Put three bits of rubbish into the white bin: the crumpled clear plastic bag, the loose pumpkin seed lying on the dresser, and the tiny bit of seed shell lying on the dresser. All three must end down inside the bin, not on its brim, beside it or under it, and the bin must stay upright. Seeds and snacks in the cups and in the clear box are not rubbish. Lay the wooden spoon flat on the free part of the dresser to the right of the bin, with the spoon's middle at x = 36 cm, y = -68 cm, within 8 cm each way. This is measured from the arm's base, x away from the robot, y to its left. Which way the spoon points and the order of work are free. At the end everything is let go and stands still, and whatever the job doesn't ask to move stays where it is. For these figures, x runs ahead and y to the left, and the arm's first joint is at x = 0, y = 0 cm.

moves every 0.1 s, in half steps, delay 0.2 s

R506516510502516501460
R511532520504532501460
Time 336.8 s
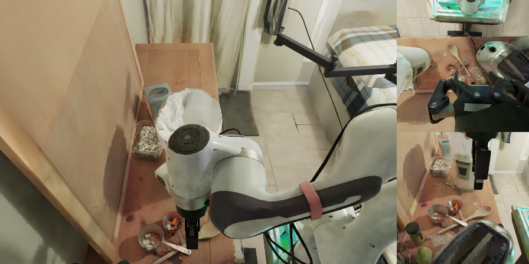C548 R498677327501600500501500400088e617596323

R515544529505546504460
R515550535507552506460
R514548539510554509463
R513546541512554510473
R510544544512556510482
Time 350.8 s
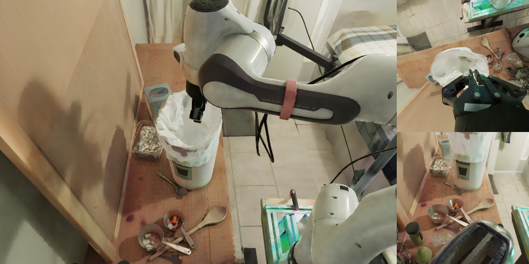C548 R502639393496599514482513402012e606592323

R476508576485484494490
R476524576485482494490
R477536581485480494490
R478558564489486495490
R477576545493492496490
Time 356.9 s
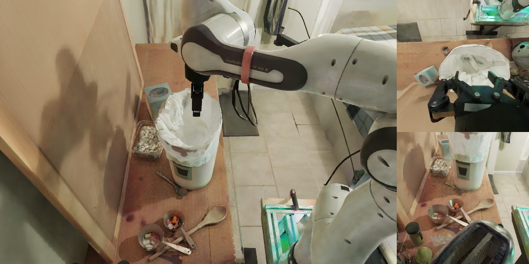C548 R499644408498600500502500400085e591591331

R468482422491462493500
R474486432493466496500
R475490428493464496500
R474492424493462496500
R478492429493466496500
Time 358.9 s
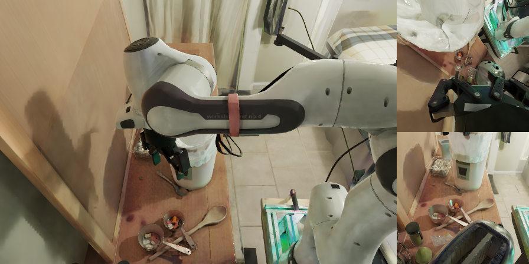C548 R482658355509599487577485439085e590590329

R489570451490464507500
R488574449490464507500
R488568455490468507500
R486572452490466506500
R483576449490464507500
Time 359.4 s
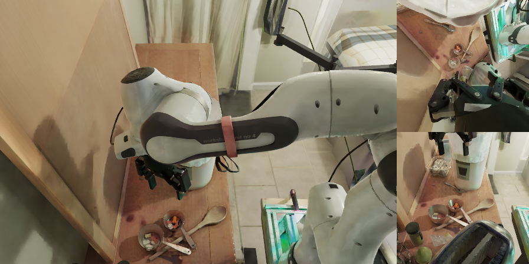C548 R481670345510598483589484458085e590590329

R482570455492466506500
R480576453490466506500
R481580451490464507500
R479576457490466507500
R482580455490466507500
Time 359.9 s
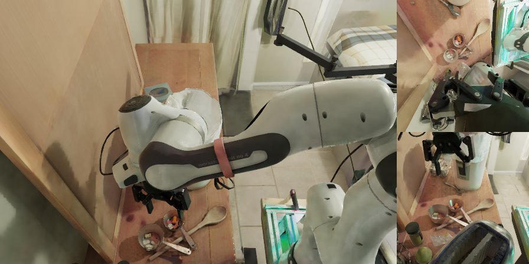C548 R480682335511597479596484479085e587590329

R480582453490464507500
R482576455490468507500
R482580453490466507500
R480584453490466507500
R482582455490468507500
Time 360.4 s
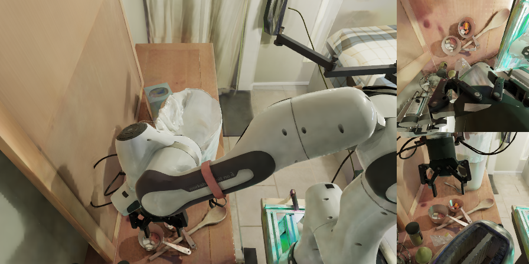C548 R478695326513596476599487500085e582591328

R484562468492476506500
R486556475495482505500
R487550482495484505500
R487548482495486505500
R488546484496488505500
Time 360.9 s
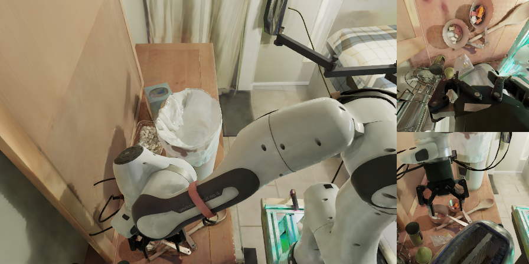C548 R477705319514595473598490516085e575591327

R487542486496490505500
R489536488497492503500
R491532489497492503500
R490530491497492503500
R490530491497494503500
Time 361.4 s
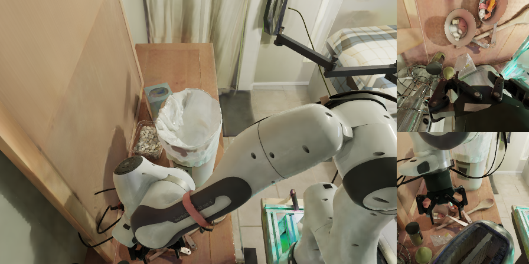C548 R476711317515595473597491522085e572592326

R490530491497494503500
R490524493499496504500
R491520495
R490514497
R492512500
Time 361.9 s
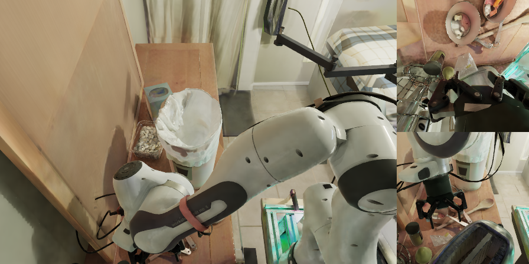C548 R476713315515595472597492525085e570592326

R492512500
R492512500
R494510500
R496508501
R498504499
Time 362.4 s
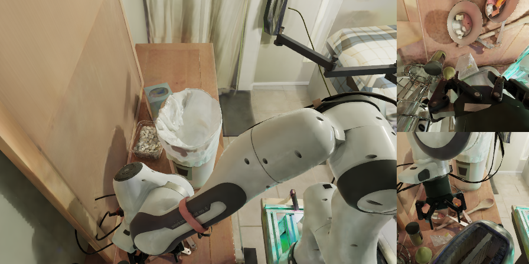C548 R475714315514595472597493525085e570592326

hold
hold
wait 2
R496510505493514504500
R495522511488528507500
R497534518483538510500
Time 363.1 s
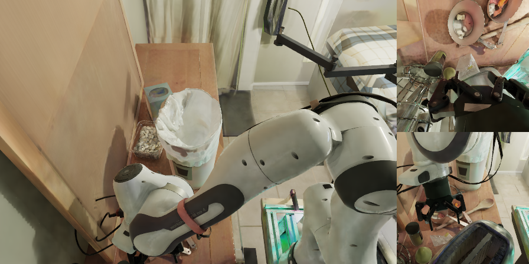C548 R475715315513595471597494524085e569592326

R501542525481544509500
R503546520483538508500
R504550509488530505500
R503552497493518502500
R501550490498508501500
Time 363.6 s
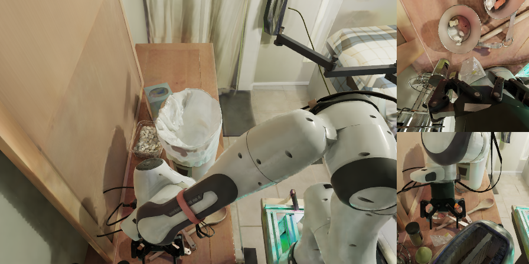C548 R473722317499591459600501500085e568593327

R500546485
R499532487
R499526487
R499522489
R499520489
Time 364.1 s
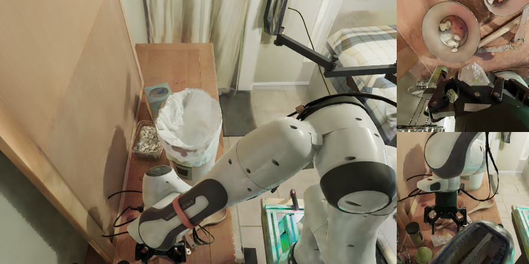C548 R474730315497591458600502496085e564594326

R499522489
R499522487
R499522487
R501518490
R500514492
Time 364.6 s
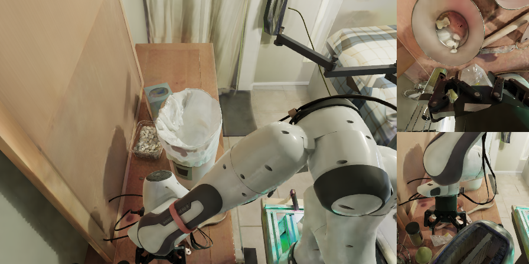C548 R473733314497591458600502496085e562595326

R499508496
R499504496
R499502496
R499500496
hold
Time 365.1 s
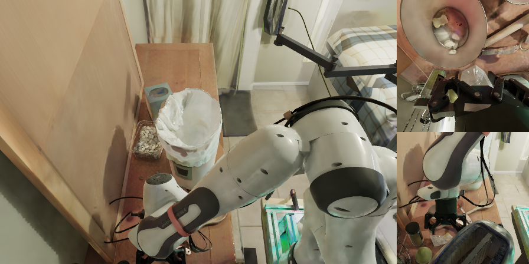C548 R474735313497591458600502496085e560595325

hold
hold
hold
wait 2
R499500502500500500460
R499500502500500500460
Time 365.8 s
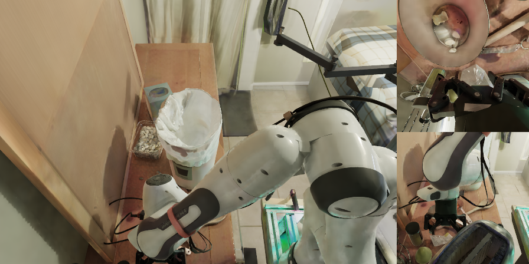C548 R474735313497591458600502497085e560595325

R499500502500500500460
R499500502500500500460
R500500500498500499460
R500500500498500499460
R500500500500500500460
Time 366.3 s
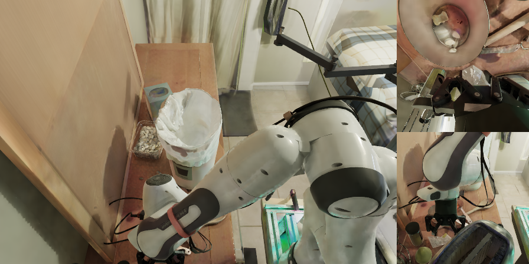C548 R473735313497591458600502497066e560595325

hold
hold
R502502501501500498460
R502504501501500498460
R502504501501500498460
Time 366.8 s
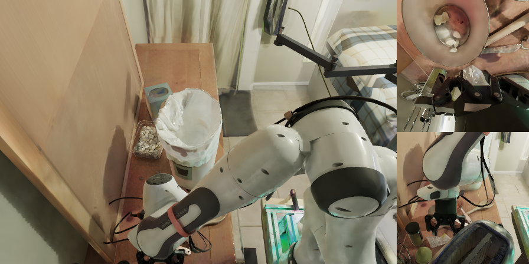C548 R473734313496591458600502497063e561595325

R502504501501500498460
R502504501
R502504501
R502504501
R502504501
R502504501
R502504501
R502504501
R502504501
R502504501
R502504501
R502504501
R502504501
R503488503
R503474505
R502448513501504496490
R502422523502508494490
R500390535503514488490
R500366546506520487490
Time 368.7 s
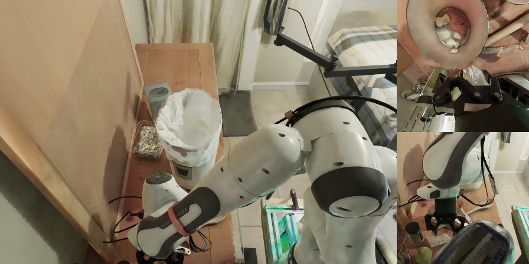C548 R473733314497591459600502496062e563594326

R499354556507528483490
R501350561510532480490
R506388545507524483490
R509428527505516489490
R513464512502508492490
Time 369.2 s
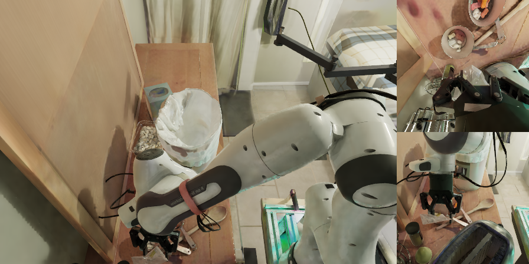C548 R470711323498593463598494481062e572592328

R515484504502504492490
R515488504502502494490
R513488506504502495490
R509486505
R506486502
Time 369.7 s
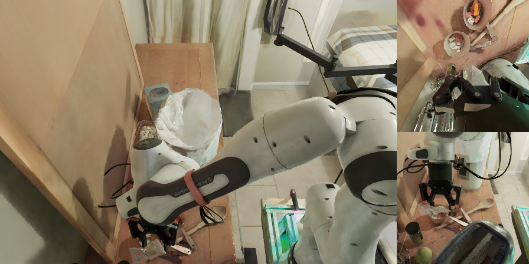C548 R471709324499593464597492478062e575591328

R502488499
R501492498
R501498498
hold
hold
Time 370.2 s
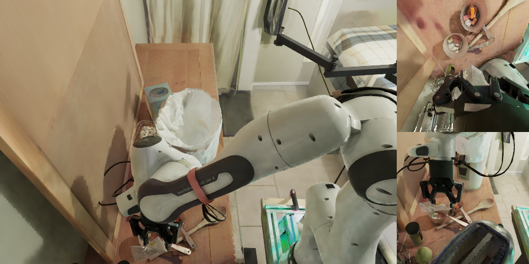C548 R472706325500594465597492477062e577591328

hold
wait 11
R494460521504512495490
R492418543510524488490
R488380563513534483490
R489352574514540481490
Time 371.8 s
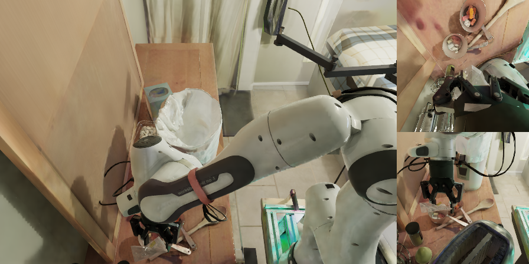C548 R472705327501594467596490473062e578591329

R495342577513546483490
R500344579515548483490
R510352582515548485490
R516358582514548487490
R526364584513548489490
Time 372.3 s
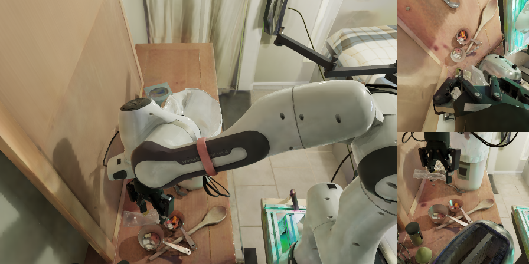C548 R471680341502597475584484447062e583591329

R532366584513548491490
R537370588512548493490
R539372590510546493490
R544384600510548493490
R547394607510548493490
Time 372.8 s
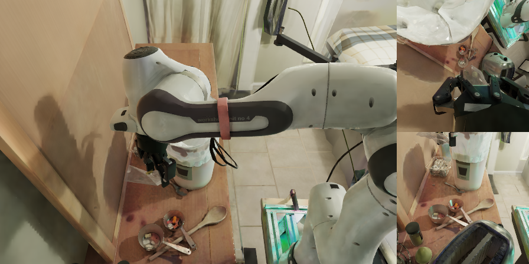C548 R476657358501599483563486424062e588590330

R546420602510544494490
R542438593508540494460
R539454584508536494460
R526468555505524495460
R500500500500500500461
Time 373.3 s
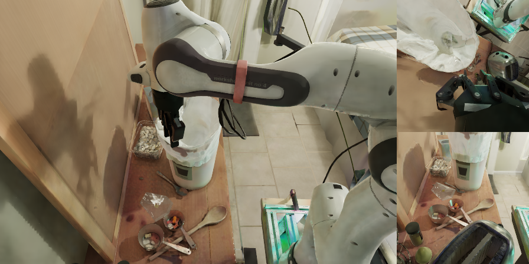C548 R485643378500599489539490408039e590590331

R500500500500500500471
R497502495500498500481
R498500499500500500490
hold
hold
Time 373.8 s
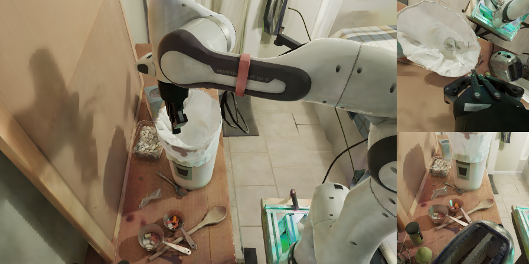C548 R486642380500600490536491407000e590590331

hold
R476504483506514502540
R454510466510530503540
R431520451513542504540
R420528444517548505540
R420538446517550505540
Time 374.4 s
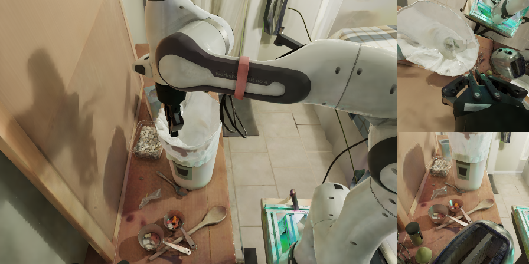C548 R482643377498600493525494403022e590590330

R421546448517550507540
R445534466511536505540
R452544472510536507534
R453554474510538507524
R460550478509532507516
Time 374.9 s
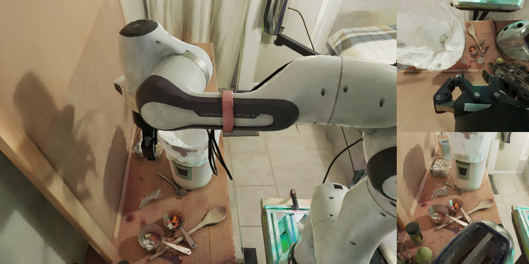C548 R470649368496600503497503400067e586590328

R462564475509534507507
R461572476510540509500
R471558484508532509500
R477566485509534511500
R480570488511540513500
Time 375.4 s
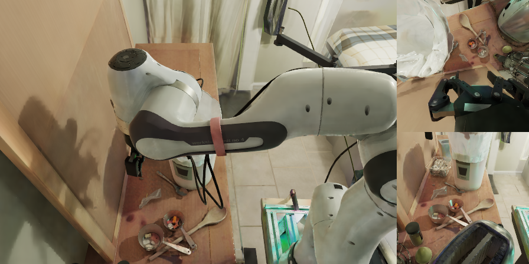C548 R463661364494599509474507404083e584590327

R484580491512546516500
R488588490512548516500
R493590496510550517500
R496588501509550519500
R498588506509552521500
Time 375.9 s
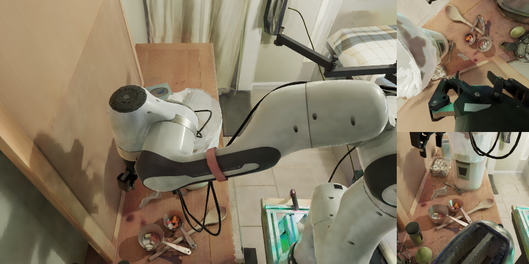C548 R460674363490598518448510415083e583590327

R500588506509552521500
R502590507509550521500
R500588506507546521500
R500570506506534516500
R500560508502526513500
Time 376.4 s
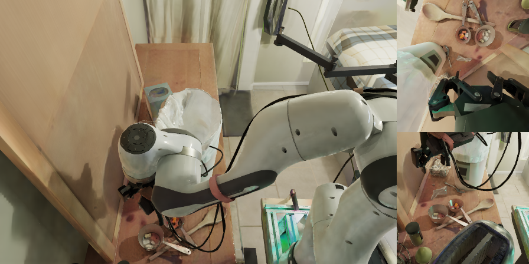C548 R459691364486595528423507436083e581591326

R498548508503520511500
R495542509501516511500
R496538507502514509500
R496532505502510507500
R497528503500508506500
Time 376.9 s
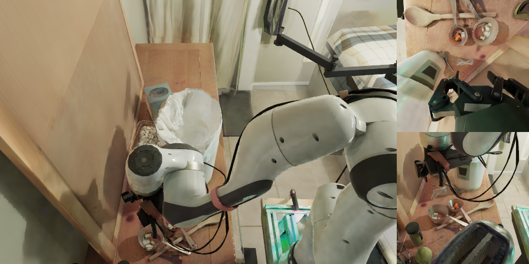C548 R459700365484594531415503447083e577591327

R497524503500508506500
R497524503500508506500
R497522503501506504500
R497520503501506504500
R498514501
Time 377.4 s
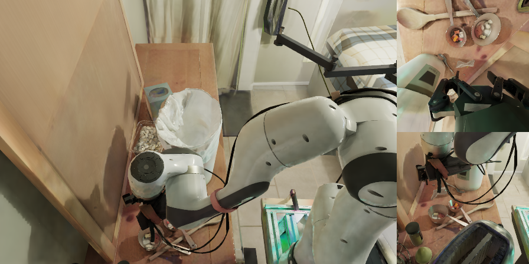C548 R459704366484593533413502451083e575591328

R498510501
R498506501
R498504501
R498504501
R498504499
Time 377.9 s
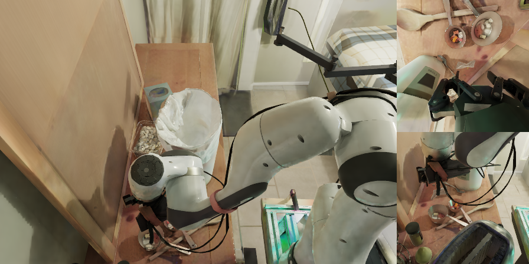C548 R459706366484593533412501453083e574591328

R498504499
hold
hold
hold
hold
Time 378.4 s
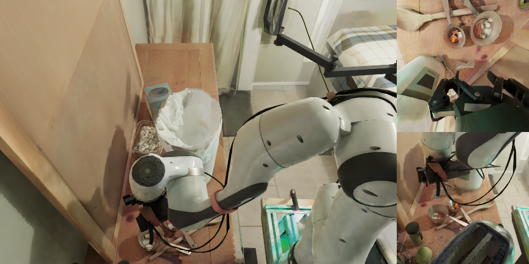C548 R459706366483593533412500453083e574592328

hold
R501502502504486495466
R501504502506472487466
R501506502507458481469
R501506502508452477479
R501504504508450477489
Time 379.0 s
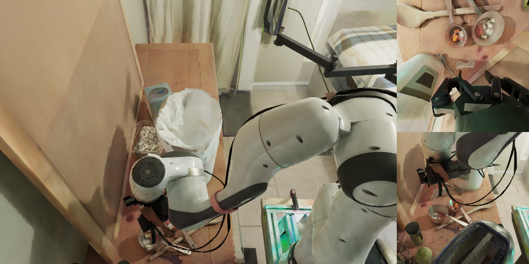C548 R459707366483593534416505445060e574592328

R501504504509450476500
R500502506509450476500
R500502508510450474500
R500502508512450474500
R499502510512450474500
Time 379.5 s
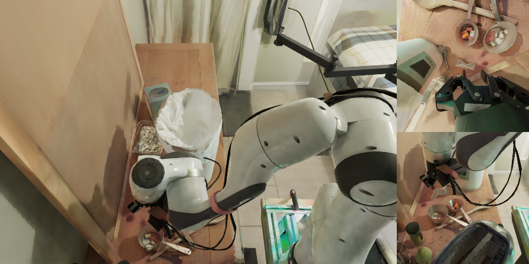C548 R460708366484593534437517424049e573592328

R497500510512450472500
R497500510512450472500
R497500512512450472500
R497498510512450472500
R497498510512450472500
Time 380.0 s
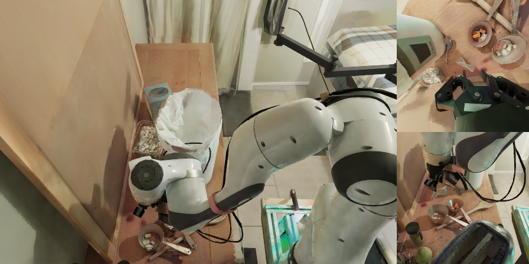C548 R460710367485593535466528410049e572592329

R497498510512450472500
R497498510513450470500
R498498508513450470500
R498498508513450470500
R496498507512452472500
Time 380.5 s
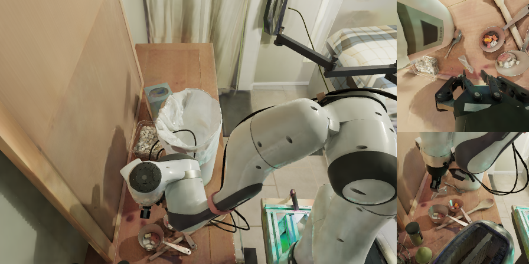C548 R460711367487592537498537407049e570592329

R497498510512452472500
R497498510512452472500
R496508513511460476500
R495518517510468480500
R492528523506480485500
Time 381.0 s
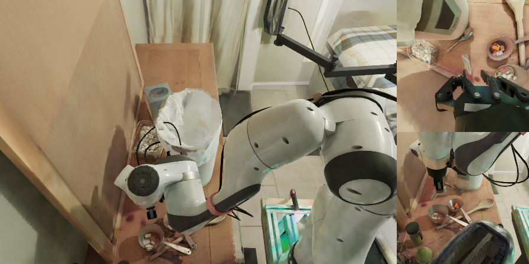C548 R460712368488591539530541414049e568593330

R489532524505488491500
R485530525502492494500
R484520520501494496500
R484516520
R482512518
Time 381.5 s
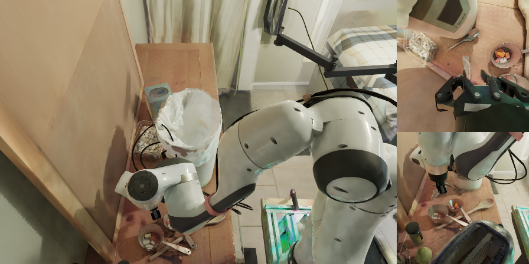C548 R461719370490591540538541417049e565594331

R484512518
R484512518
R484512518
R484512520
R485508517
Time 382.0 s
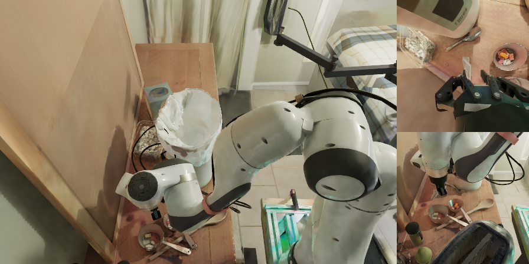C548 R461722372490591540539540417049e562595332

R485502515
R486498513
R485496510
R487494511
R487494511
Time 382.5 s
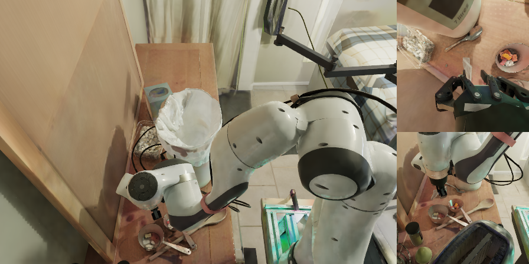C548 R460724372491591540540540418049e561595333

R489496509
R492498506
R496500501
hold
R499500496
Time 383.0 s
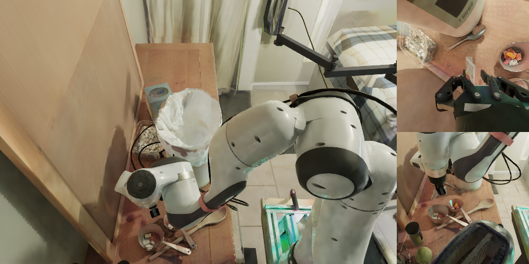C548 R459723374490591540539541418049e560596333

hold
hold
hold
hold
hold
